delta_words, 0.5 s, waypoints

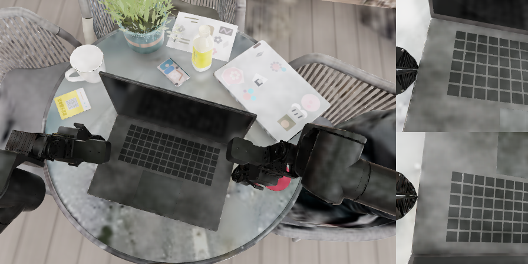R 143 825 198, -38 93 3, 16 4 99, 0. L -232 819 282, 29 90 33, -12 38 -92, 0. Camera 855, 4 93 37, 100 -4 0

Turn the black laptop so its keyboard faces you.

R left 13 up 14 away 29 tipaway 2 ccw 9 tipleft 3 L right 23 up 6 near 39 ccw 5 tipright 3
